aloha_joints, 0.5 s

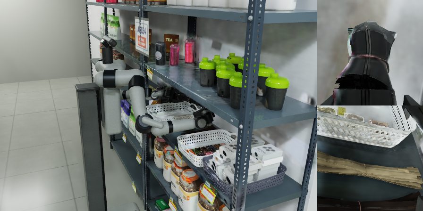R joints 2 45 13 -100 26 -16 -88, 464 -224 174, 16 94 -30, 95 -6 30, 64. L joints 8 41 -24 -137 -41 5 -17, 470 11 197, 75 -65 -13, -38 -26 -89, 43. Camera -354 -1634 815, 35 87 -34, 93 -37 0
[0.148, 0.714, -0.414, -2.388, -0.712, 0.082, -0.305, 0.48, 0.031, 0.782, 0.219, -1.738, 0.452, -0.280, -1.534, 0.72]

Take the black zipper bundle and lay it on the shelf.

[-0.024, 0.616, -0.495, -2.267, -0.481, 0.094, -0.619, 0.00, 0.031, 0.782, 0.219, -1.738, 0.452, -0.280, -1.534, 0.72]
